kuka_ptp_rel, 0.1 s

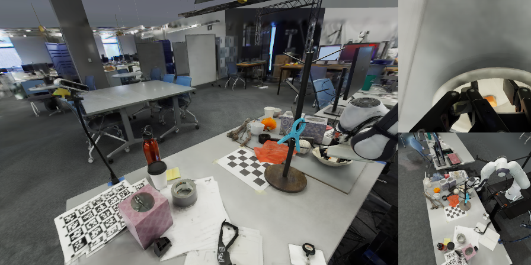R joints -20 45 -15 -114 -20 173 57, 530 -382 30, 11 -32 -94, 92 38 -2, 39. Camera 428 477 542, 71 -54 -45, -63 -77 -7

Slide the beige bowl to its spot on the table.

PTP_REL {A1 2.14, A2 -1.20, A3 -0.83, A4 -2.63, A5 0.04, A6 0.68, A7 1.25}
GRIP(39.6)
